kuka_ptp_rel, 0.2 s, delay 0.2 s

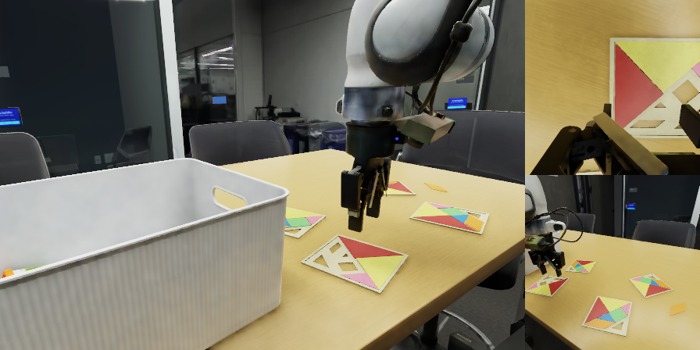R joints -16 -11 40 -154 11 146 -7, 378 160 62, 1 0 -100, -37 93 0, 68. Camera 26 535 273, 86 -45 -26, -47 -88 -2

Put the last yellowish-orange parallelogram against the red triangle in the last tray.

PTP_REL {A1 -2.29, A2 0.29, A3 -1.89, A4 0.06, A5 -1.10, A6 0.05, A7 1.71}
GRIP(67.4)
